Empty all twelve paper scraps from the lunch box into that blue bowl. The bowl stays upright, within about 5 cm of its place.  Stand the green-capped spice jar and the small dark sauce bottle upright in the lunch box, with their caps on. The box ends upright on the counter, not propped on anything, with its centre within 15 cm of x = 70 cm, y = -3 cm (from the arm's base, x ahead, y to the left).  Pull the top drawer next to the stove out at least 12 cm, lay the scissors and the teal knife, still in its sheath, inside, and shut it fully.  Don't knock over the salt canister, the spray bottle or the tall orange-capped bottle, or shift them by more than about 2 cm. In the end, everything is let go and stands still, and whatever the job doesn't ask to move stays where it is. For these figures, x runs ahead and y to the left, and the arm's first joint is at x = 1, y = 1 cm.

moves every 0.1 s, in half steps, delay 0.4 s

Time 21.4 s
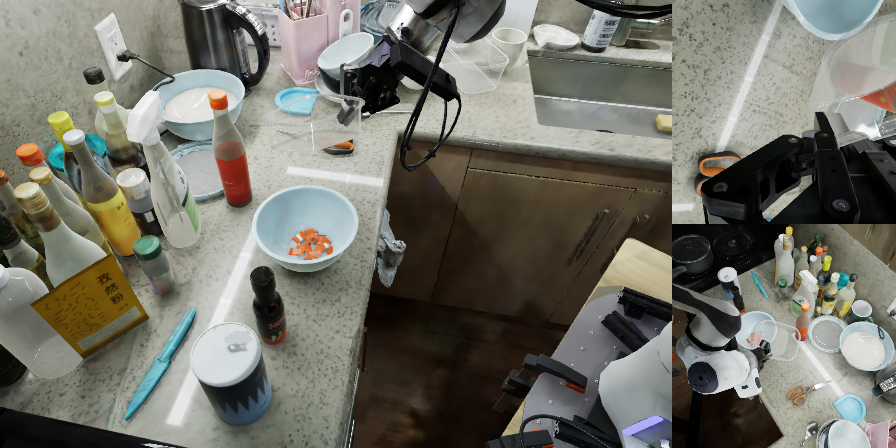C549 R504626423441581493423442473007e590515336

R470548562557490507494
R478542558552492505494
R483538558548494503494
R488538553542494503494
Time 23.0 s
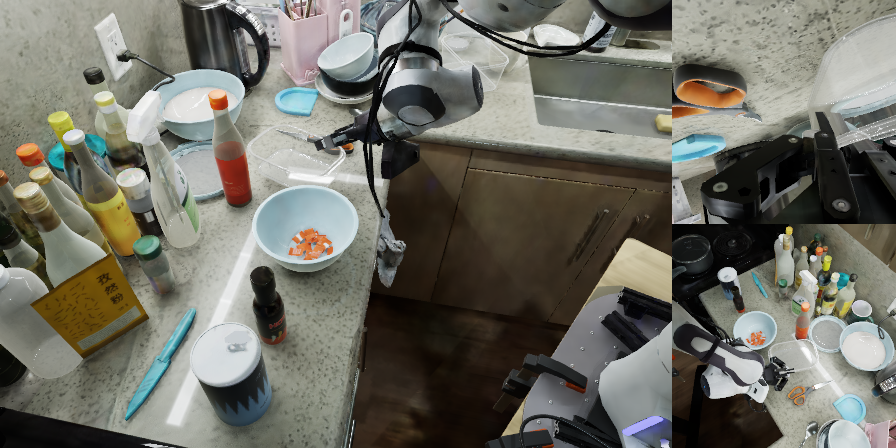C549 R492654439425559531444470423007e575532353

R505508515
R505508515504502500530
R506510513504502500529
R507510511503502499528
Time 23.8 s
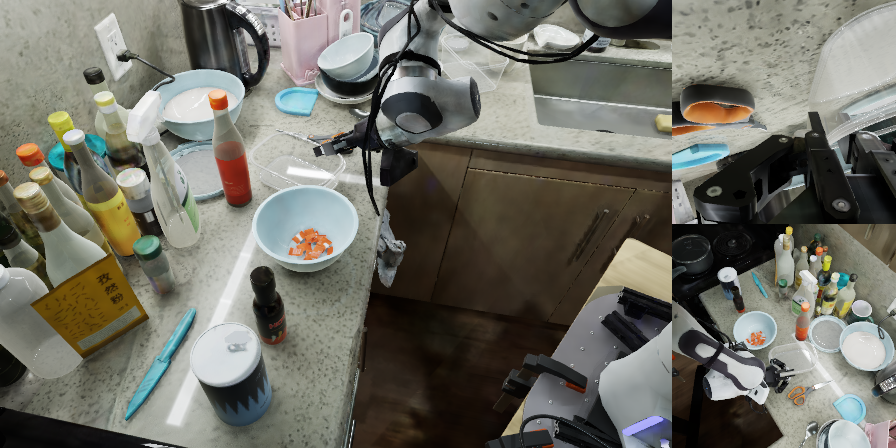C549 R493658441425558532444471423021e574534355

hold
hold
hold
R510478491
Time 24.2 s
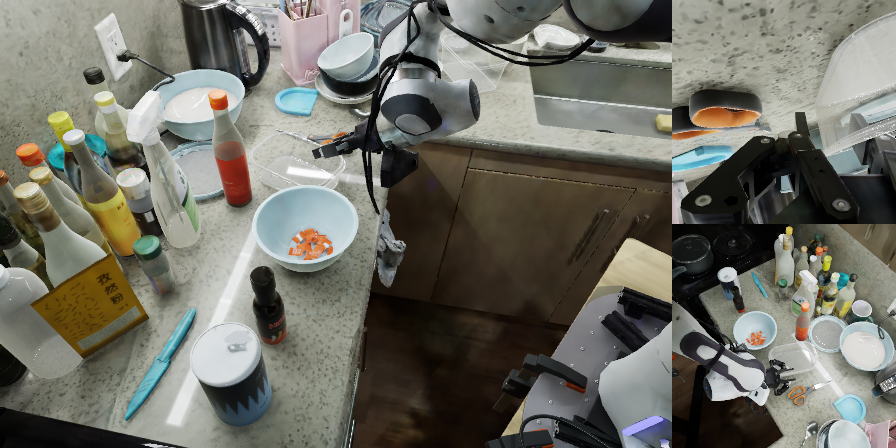C549 R493659441425558533444471422036e573535355

R519456484
R531414463499500497500
R546376440498498495500
R542372407496492488520
R532378382493488480520
R515394347492484471517
R502406325490480464508
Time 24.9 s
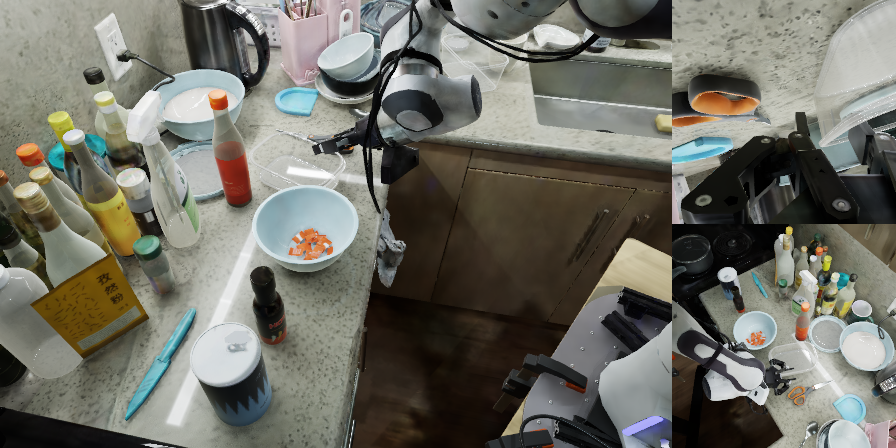C549 R493655442425557534444472422036e575532353

R496410306491476460500
R497408298493476461500
R501422299499478463500
R504438303502480467500
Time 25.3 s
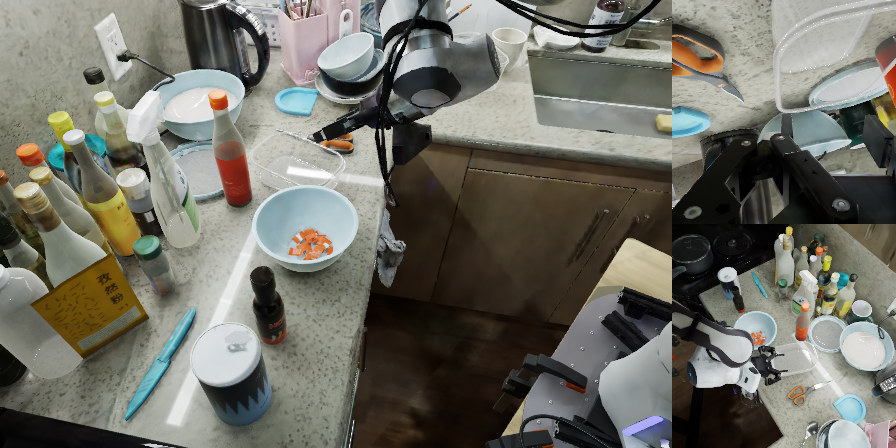C549 R495639429428564528447476419056e581521341

R504460307505480470500
R505474312508482473500
R502480319509482476500
R498480324509482476500
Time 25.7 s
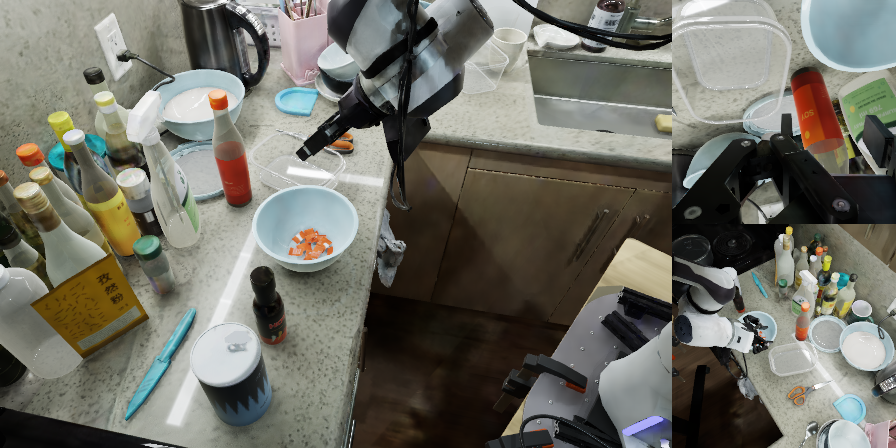C549 R488628401439577516456482412056e589512326

R496476330509482476500
R496474336509484476500
R502474353507484477500
R508476372508486478500
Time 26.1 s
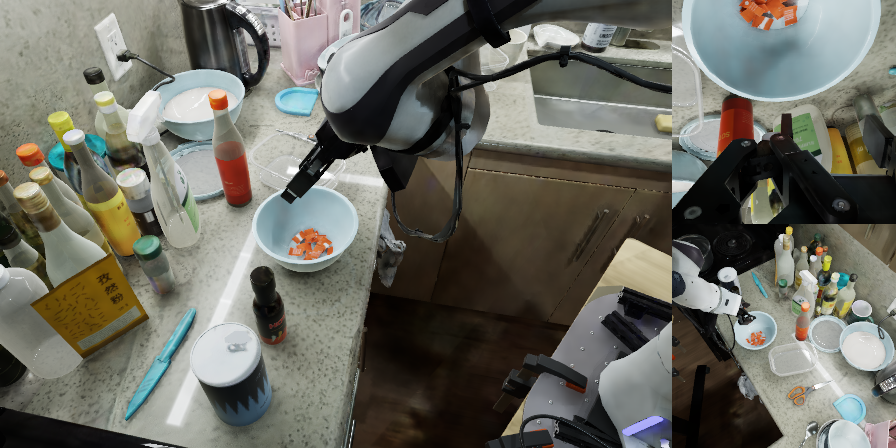C549 R484624373449585509465490407056e596508315

R511480408507490481500
R511482431508494484500
R510486463506498489500
R509488482505500491500
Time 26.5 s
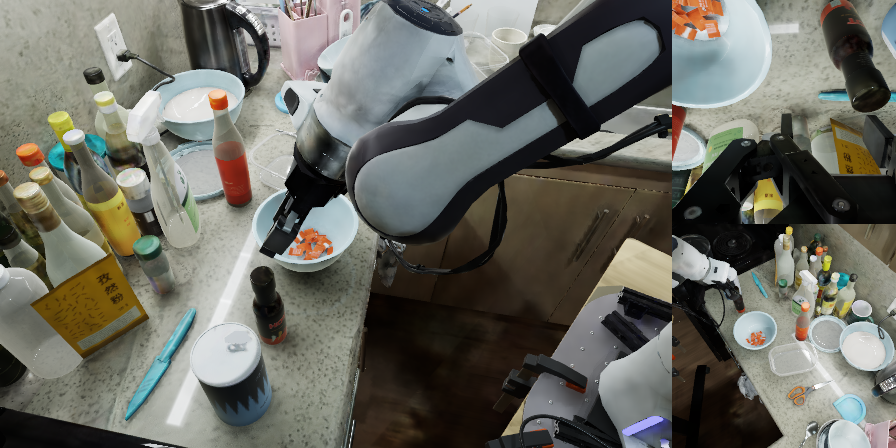C549 R479622346457590506476495403056e600507309

R512492509504504495500
R516494525503506497500
R516494525503506497500
R514494518503504497500
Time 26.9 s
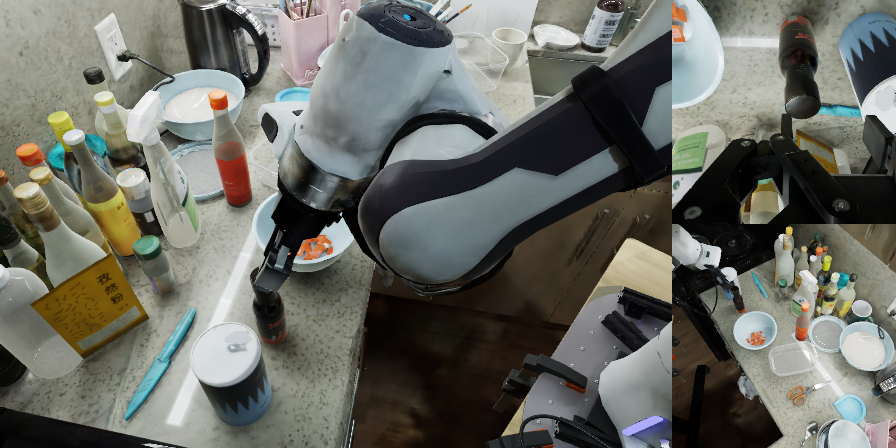C549 R478620334462592505481498402056e602507305

R513494511
R512494507
R512494507
R512494507
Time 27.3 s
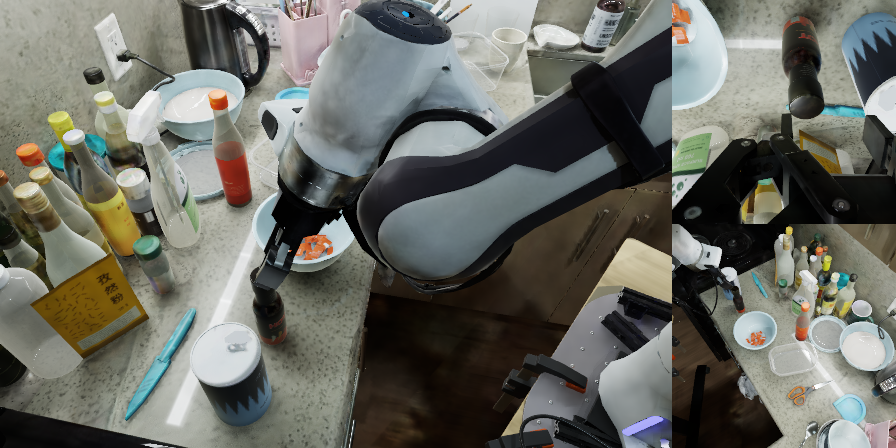C549 R479620335462592506480498402056e602507305

R512494507
R509494504
R506496500
R505498498
R503502497
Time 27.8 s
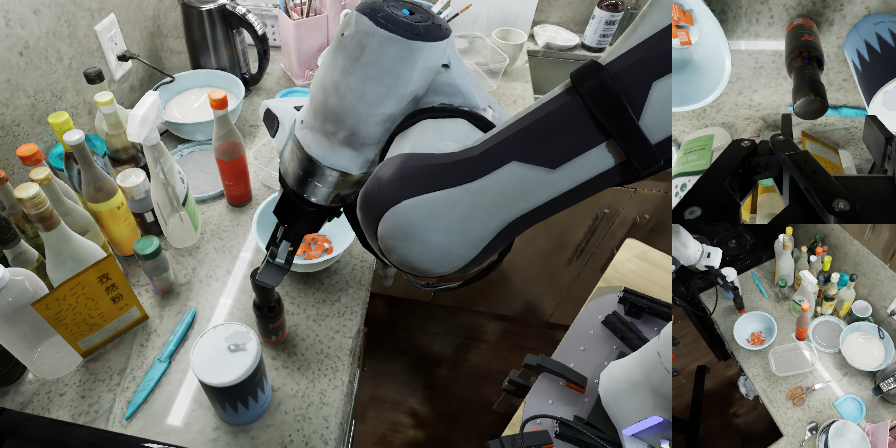C549 R479620336463593506480498402056e603507305

R503502499
R502504501
hold
hold
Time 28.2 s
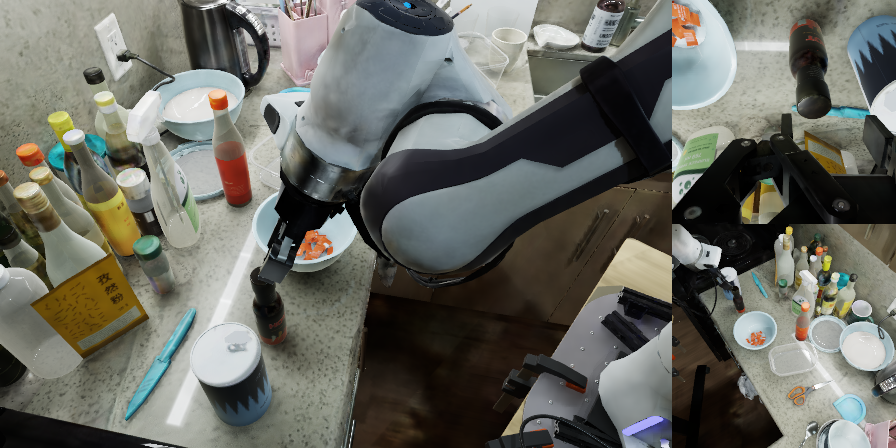C549 R480619336464593507480500402056e603507304

hold
hold
hold
R495512502
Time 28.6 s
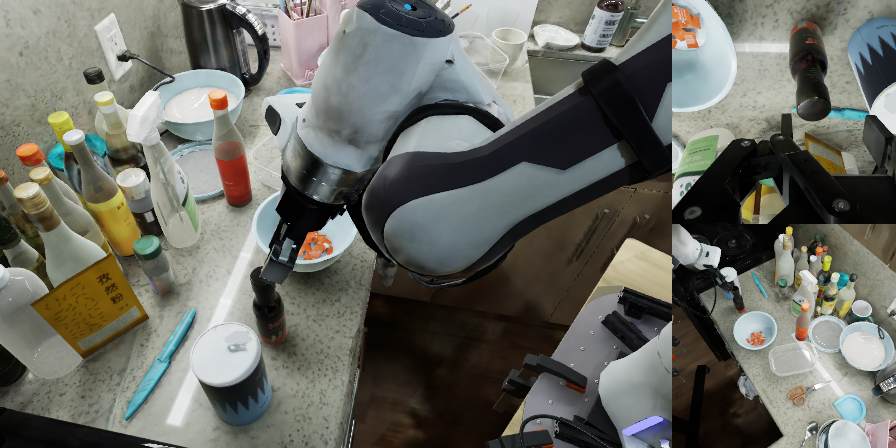C549 R480619336464593507479500402056e604507304

R490524505
R480550507
R469574510
R460584509
R457586507
R458570503
R459552502
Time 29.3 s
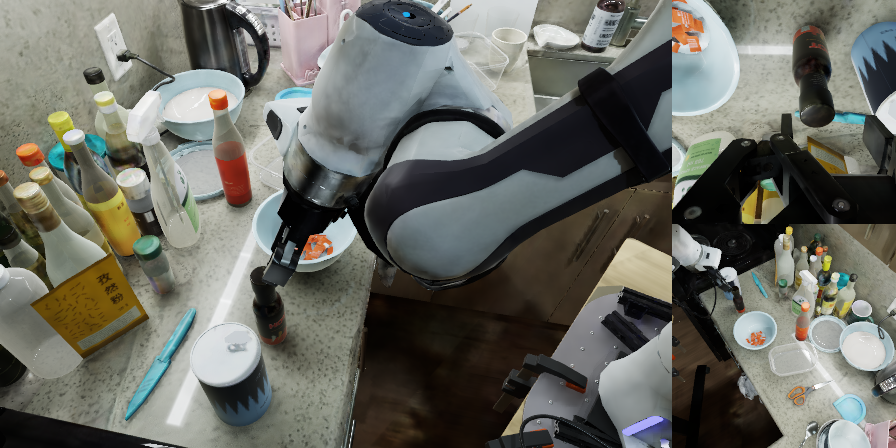C549 R481622337465593509479501402056e602507305

R463530501496500505500
R467516503
R471508502
R475504503
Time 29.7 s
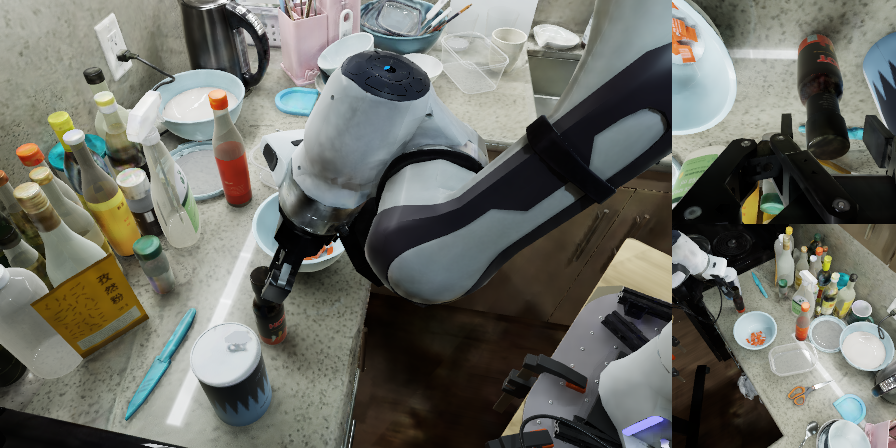C549 R479633338466593509479502402056e594509311

R477504504499500504460
R478506502499500504460
R482508504499500504460
R486508503497500501460
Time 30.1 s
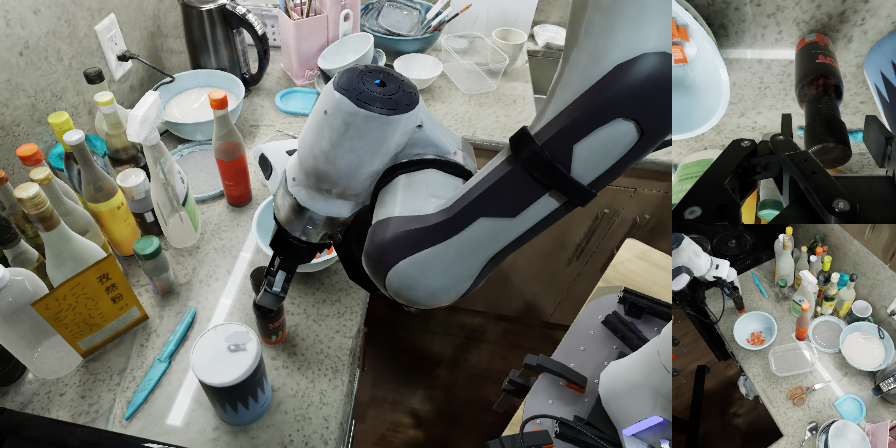C549 R477635338465593509479501402056e591510314

R493506502497500501466
R499506497498500499466
R501506496498498499466
R504506495
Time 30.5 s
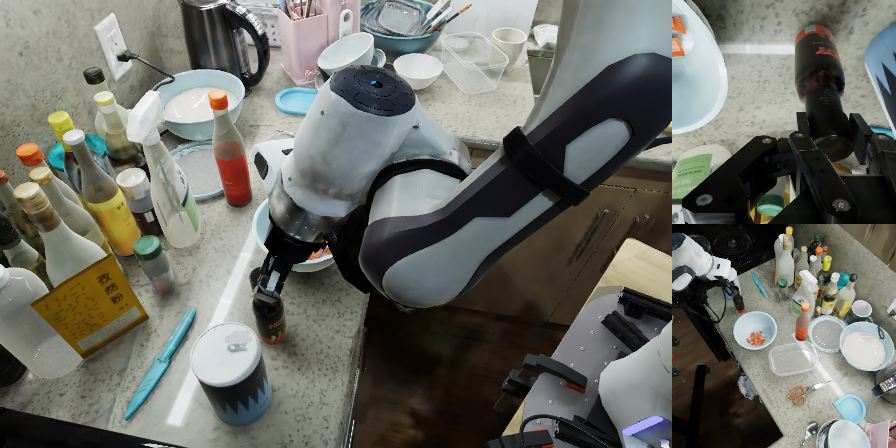C549 R475635338464593509479501402034e590510315

R504506495
R504506495
R504506495
R504506495
R504506495
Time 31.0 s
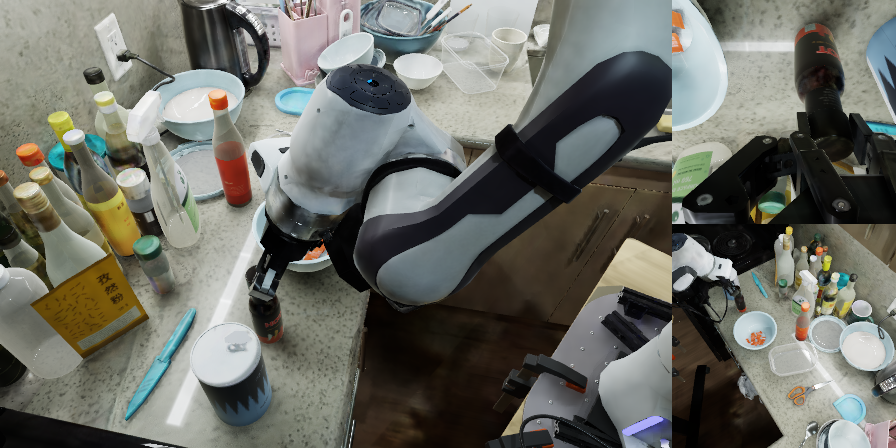C549 R474635339463593508478500402034e589510316

R504506495
R504506495
R512482496
R518458496
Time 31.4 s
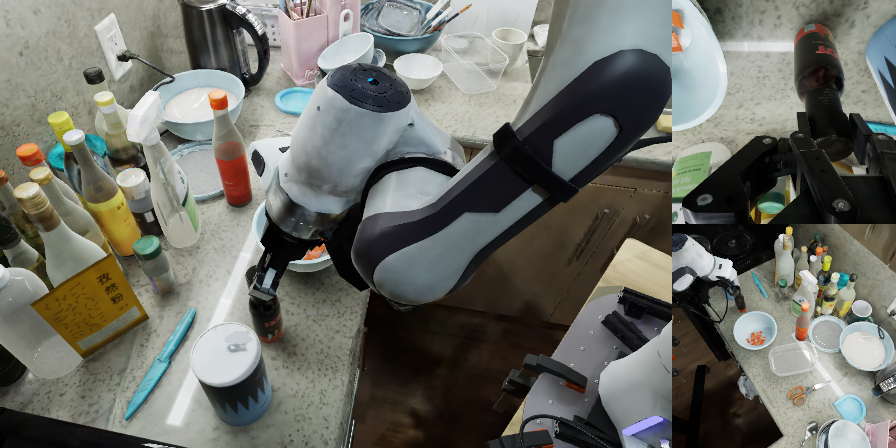C549 R474635339463593508479500402034e589510316

R525402514499504497490
R532346529500506496490
R518298560501508496490
R502270586501508498490
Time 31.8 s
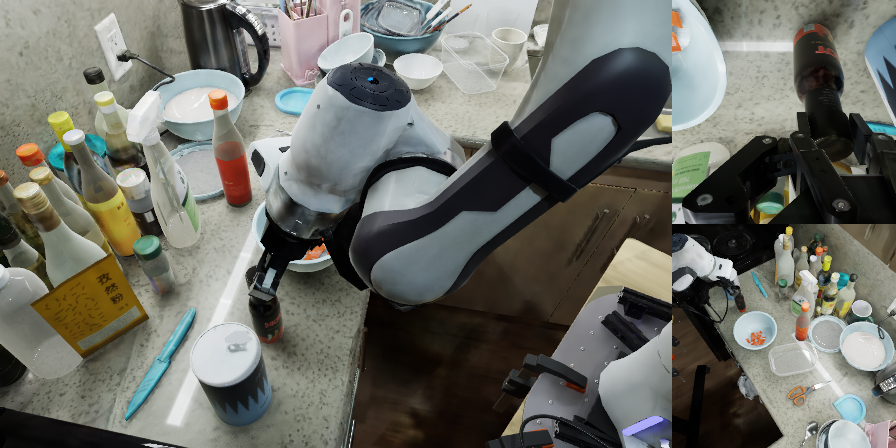C549 R474635339463593507479499402034e590510315

R497276604501508498490
R496296614499508497490
R496350625499506497490
R495394633
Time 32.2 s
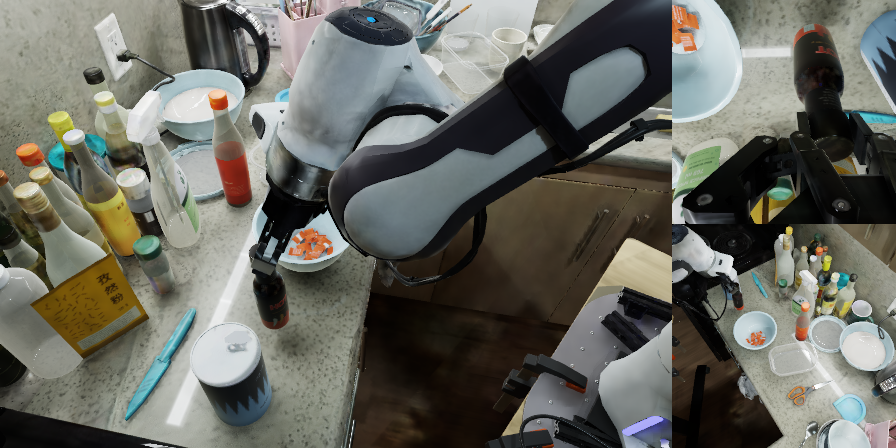C549 R476622343466594504477496403034e596508311

R493448649
R490488663503500499490
R487522681504498500490
R484540695506496502490
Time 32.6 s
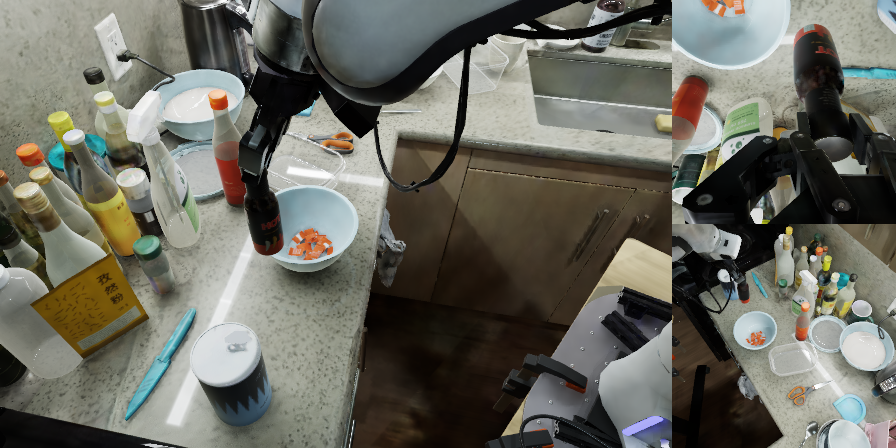C549 R475597359467594504474495404034e602507309

R480540700509496505490
R476534700511496506490
R472522694510496508490
R470512692510496508490
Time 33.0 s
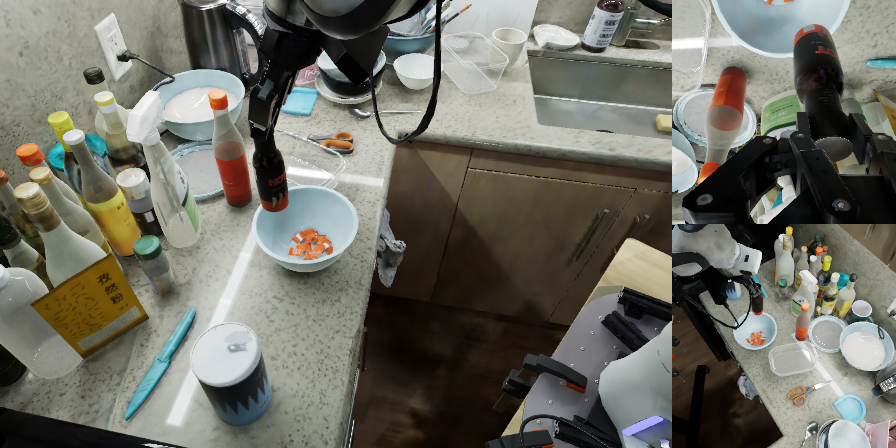C549 R476601384468595503475495403034e595510320

R469502683510496508490
R472496676508496507490
R475486646508498507490
R478478622506498507490
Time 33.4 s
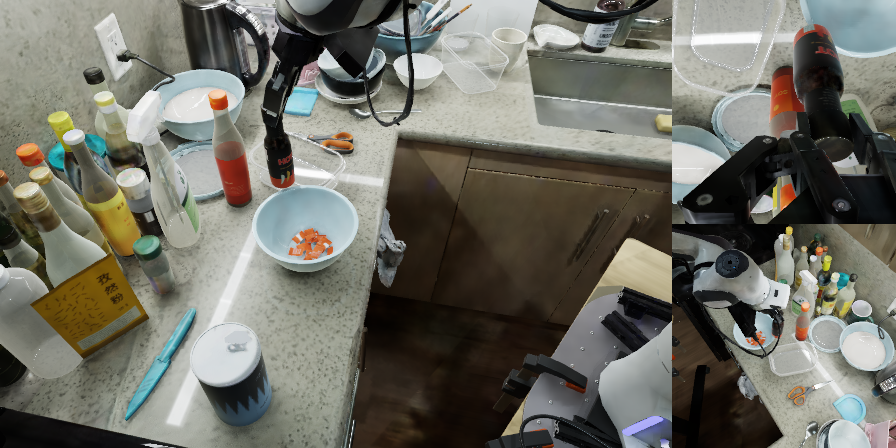C549 R476612407467594504477496403034e586516333

R483466585505500504490
R487456557
R495444526
R500438504
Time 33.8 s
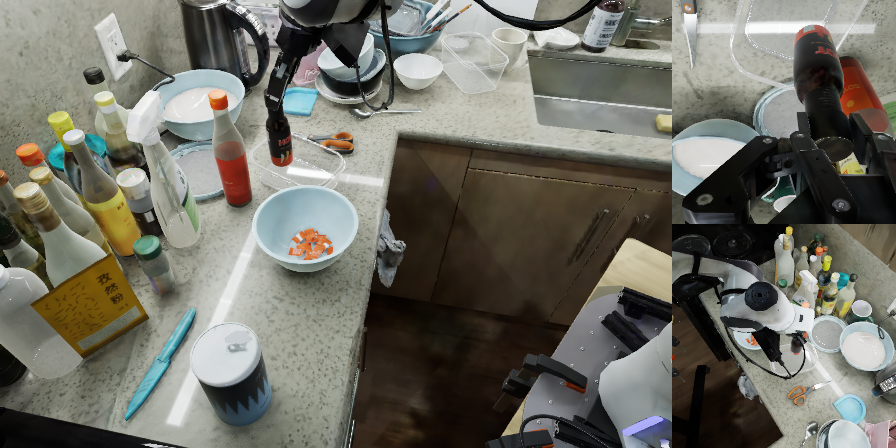C549 R474620429465593506479499402034e579524346

R504436501
R504438500
R506438502
R507438503
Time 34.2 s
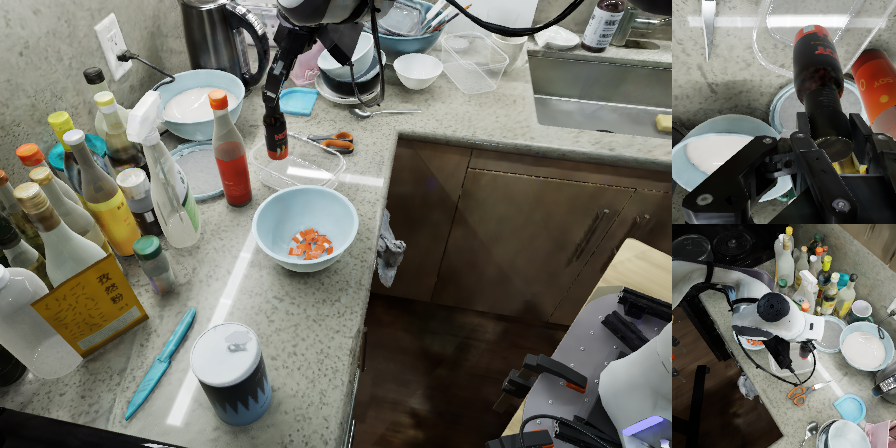C549 R471622436464593507479499402034e577529351

R509438505
R509438505
R511444504
R511460504
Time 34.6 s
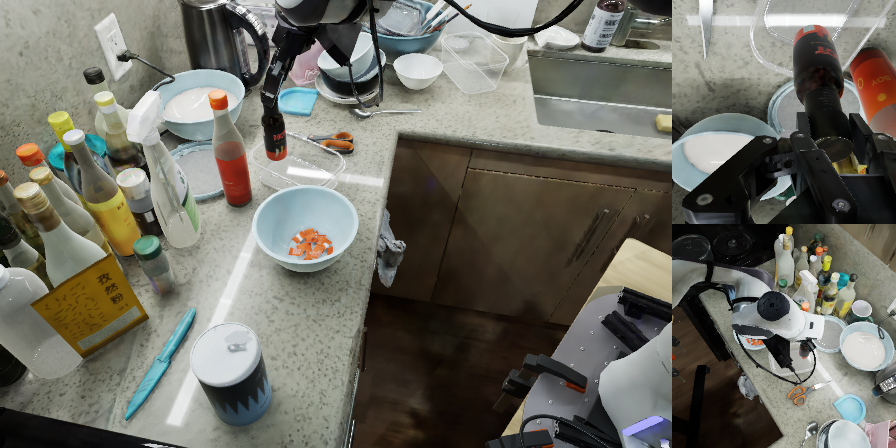C549 R471622435464593507479499402034e577529351

R511482504
R506500502
R502512501
R498514499
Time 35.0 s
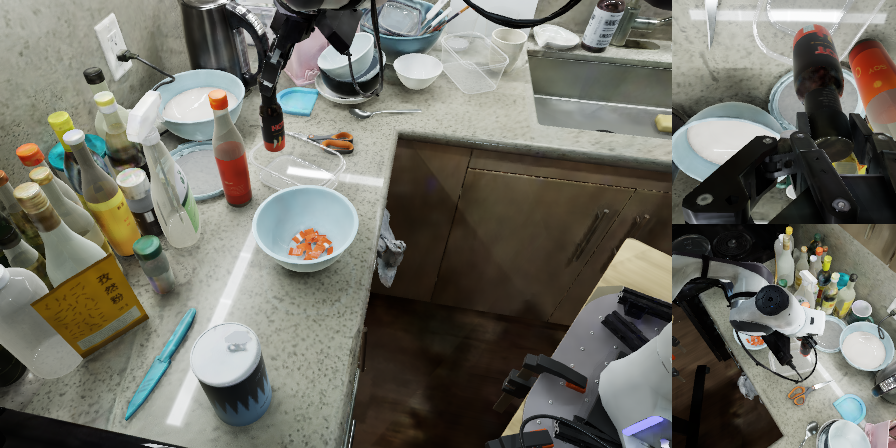C549 R471615436463593508480500402034e578528350

R496514499
R496510500
R497506503
R496502505
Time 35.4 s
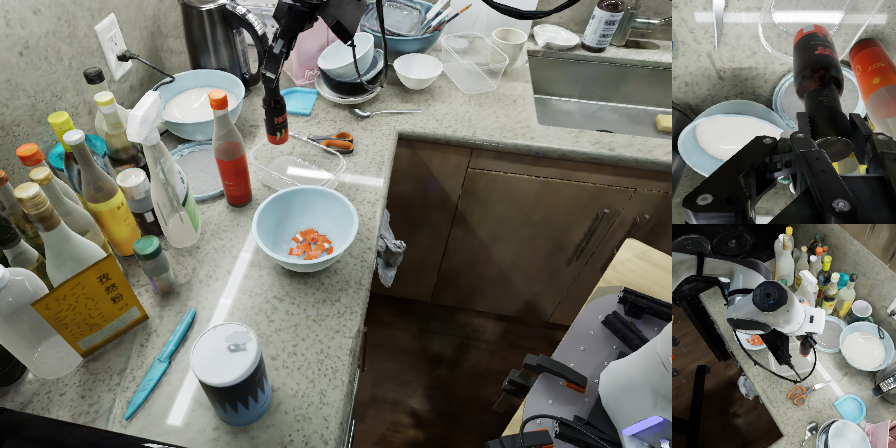C549 R472613436464593508479500402034e579526349

R496500505
R496498505
R496498505
R505502504
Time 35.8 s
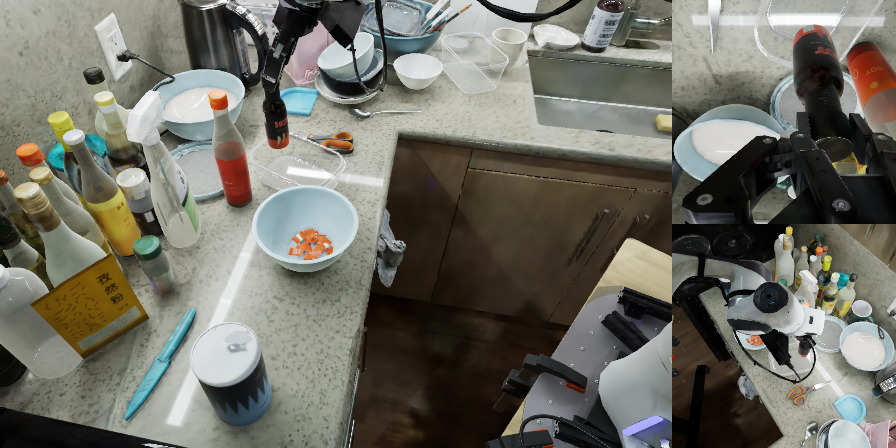C549 R472614435464593507479500402034e579527349

R516508504
R516536502
R516560497
R510578495
R505588493
R502578494
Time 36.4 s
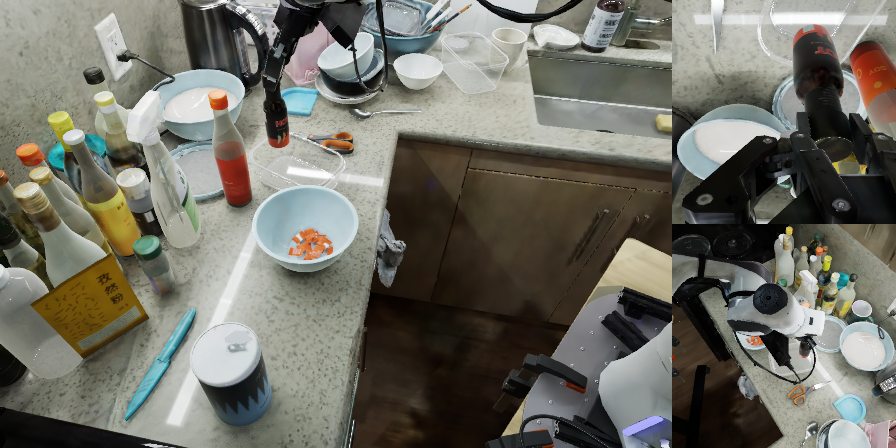C549 R473615437464593508478500403034e579527350

R501564496
R501546498
R501532498
R501516498
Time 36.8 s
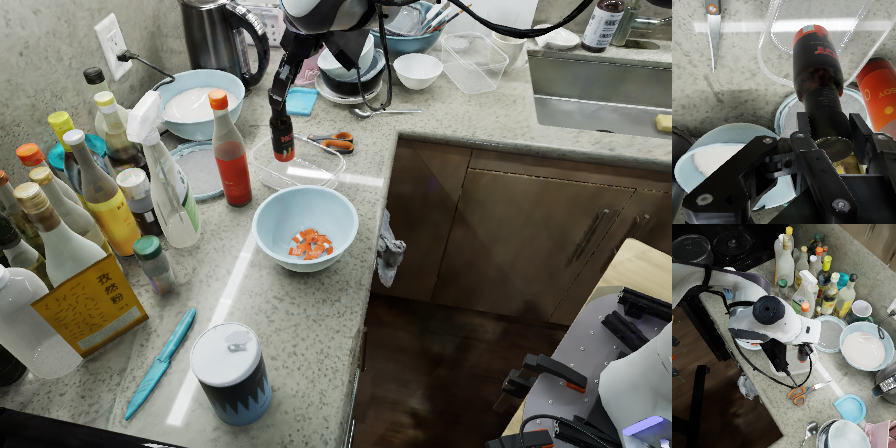C549 R474626436465593509477500403034e578528351

R499506497
hold
hold
hold
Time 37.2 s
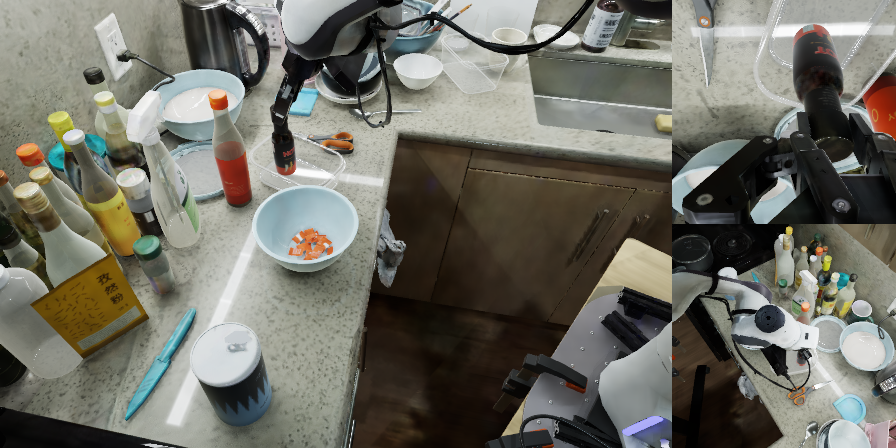C549 R474634436465593509477500403034e576531353

hold
R501502496499496502522
R501502496499498502522
R503502499499498502522
R503502497498500499515
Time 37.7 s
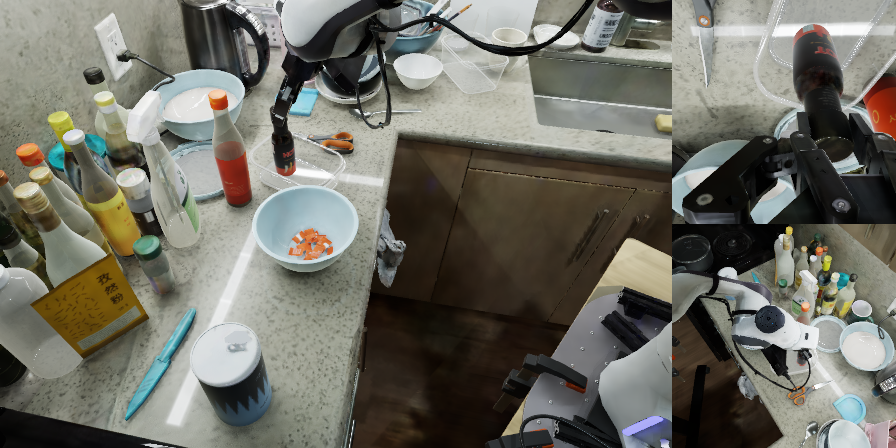C549 R474634436465593509478501402034e576531354

R504504495498500499506
R504504495
R504504495
R503502497
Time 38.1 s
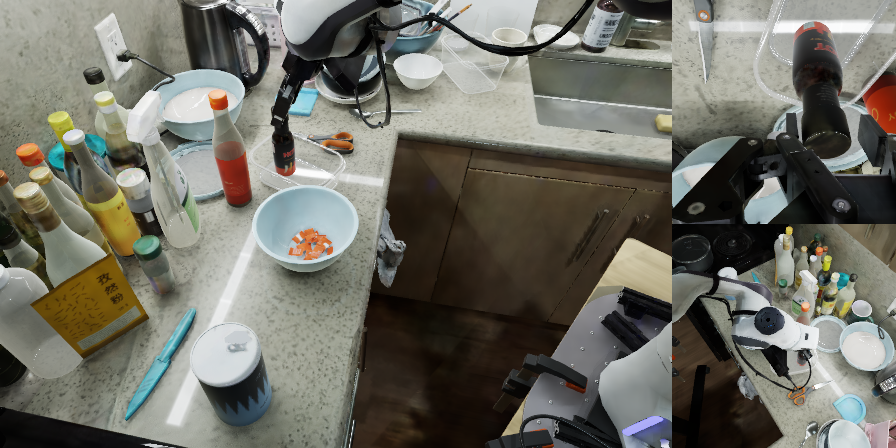C549 R474634437463593508479501402056e576531354

hold
hold
hold
R510476495
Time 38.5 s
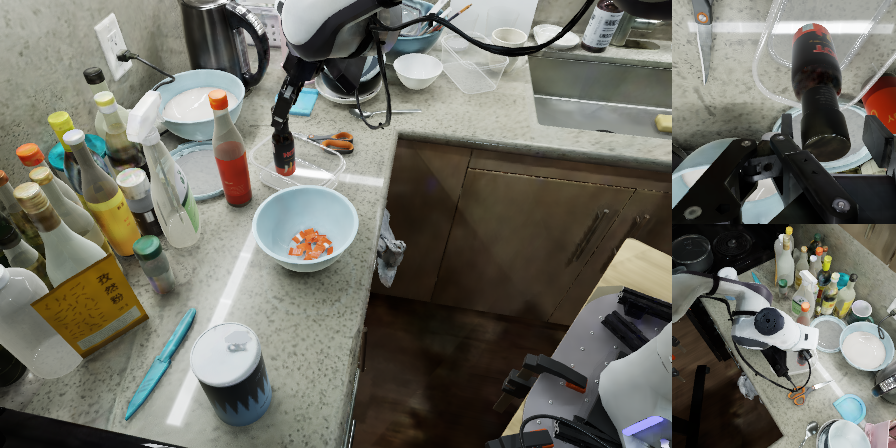C549 R474634436463593508479500402056e576531353

R520452493
R530422477
R539398459499498502500
R528422421498496506508
R514454390499494508508
R493494348501494513505
R477518323504494517500
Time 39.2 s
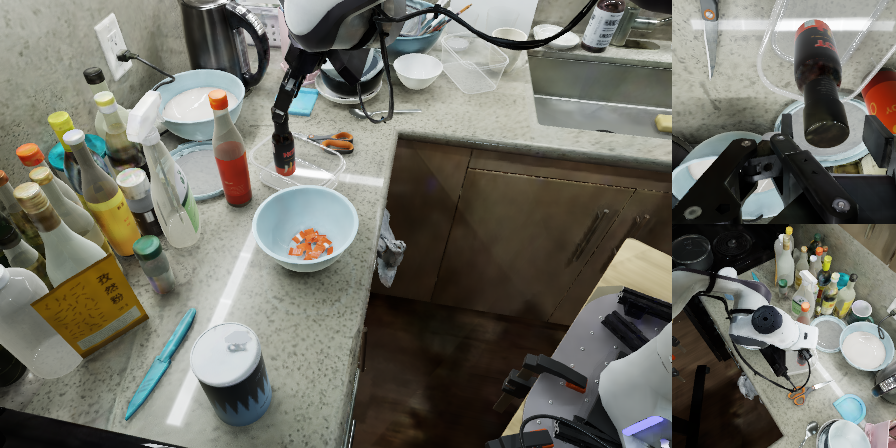C549 R475629436462592509478501402056e578529351

R460530305506494519500
R451528300507494520500
R432526318508496518500
R414528337509496516500
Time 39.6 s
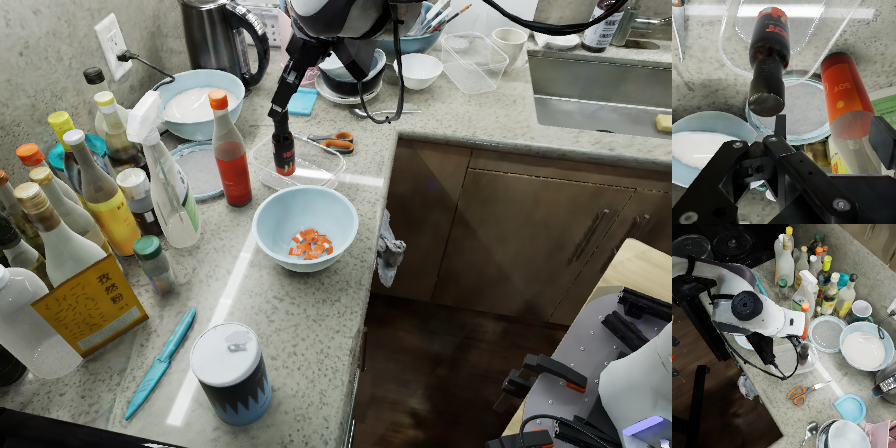C549 R474621421456590507481498402064e583521343

R397532361508498514500
R381538374505500515500
R376542387501502513500
R377544396501502513500
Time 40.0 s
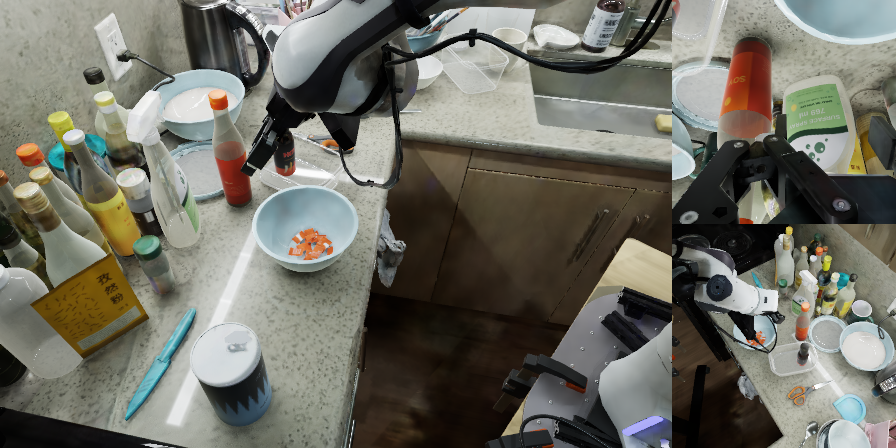C549 R464626391447584506485498401063e582517335

R391536420501502513500
R405528441502502511500
R427518468501502509500
R442510489502502507500
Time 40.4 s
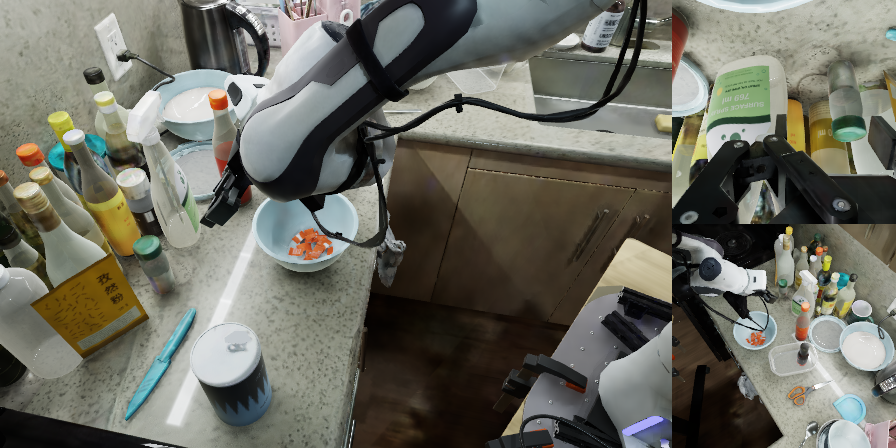C549 R450631369442581507488500401063e575520332

R463500512
R481496527501504503500
R485496524
R484496520
